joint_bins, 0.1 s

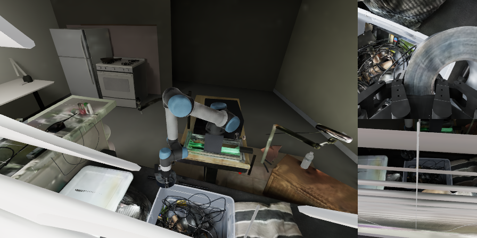R joints -236 -29 121 -184 -85 13, 388 -301 -76, 8 2 -100, -93 -35 -9, 40. Camera 1152 -27 990, -82 -20 -53, -23 97 0

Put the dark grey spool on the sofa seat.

120 130 119 136 126 115 0
